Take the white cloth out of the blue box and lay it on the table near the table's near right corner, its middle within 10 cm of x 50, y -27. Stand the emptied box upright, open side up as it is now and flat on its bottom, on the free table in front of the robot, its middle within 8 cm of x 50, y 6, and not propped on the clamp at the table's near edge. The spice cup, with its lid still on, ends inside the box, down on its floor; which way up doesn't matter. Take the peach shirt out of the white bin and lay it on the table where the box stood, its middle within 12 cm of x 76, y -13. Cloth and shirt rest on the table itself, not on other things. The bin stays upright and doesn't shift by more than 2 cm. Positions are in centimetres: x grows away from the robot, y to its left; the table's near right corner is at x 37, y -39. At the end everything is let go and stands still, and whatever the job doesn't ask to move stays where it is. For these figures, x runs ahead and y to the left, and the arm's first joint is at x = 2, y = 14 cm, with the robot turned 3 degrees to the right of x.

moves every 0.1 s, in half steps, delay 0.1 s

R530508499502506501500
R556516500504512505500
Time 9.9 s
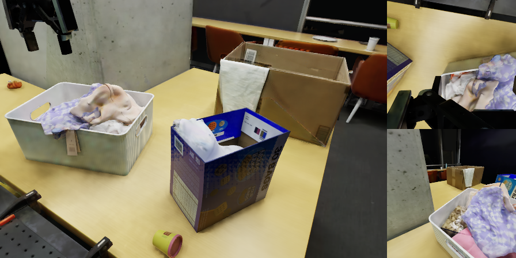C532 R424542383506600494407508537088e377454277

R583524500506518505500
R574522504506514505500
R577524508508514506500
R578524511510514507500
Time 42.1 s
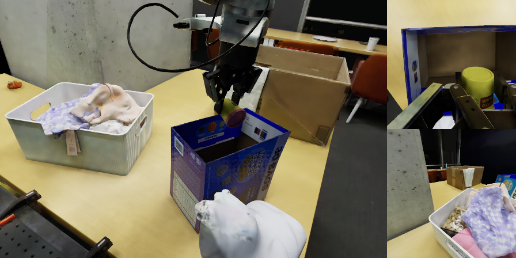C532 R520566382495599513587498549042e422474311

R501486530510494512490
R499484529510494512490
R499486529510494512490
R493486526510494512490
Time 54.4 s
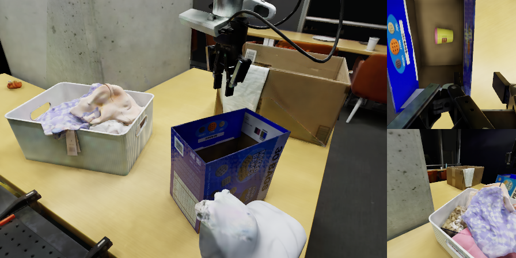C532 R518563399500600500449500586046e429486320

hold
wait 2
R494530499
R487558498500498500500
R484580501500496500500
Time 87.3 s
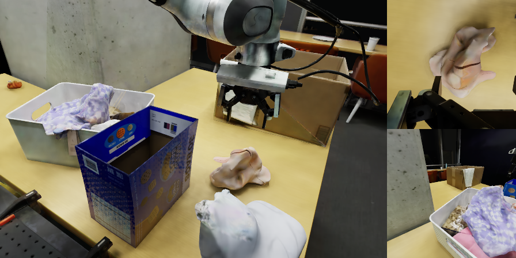C532 R535584392505600504407503536088e437494318

done
